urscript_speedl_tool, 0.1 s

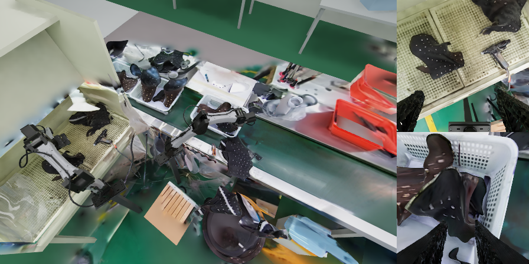R 266 1147 769, 1 81 59, 96 15 -22, 37. L -770 945 462, -29 89 37, 79 0 61, 94. Camera 1315, 0 86 51, 100 0 0

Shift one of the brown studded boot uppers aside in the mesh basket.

speedl(in_tool([0.003, 0.012, 0.004, 0.00, 0.00, 0.00]), a=5) # right
rq_move(158) # right
speedl(in_tool([0.000, 0.000, 0.000, 0.00, 0.00, 0.00]), a=5) # left
rq_move(0) # left
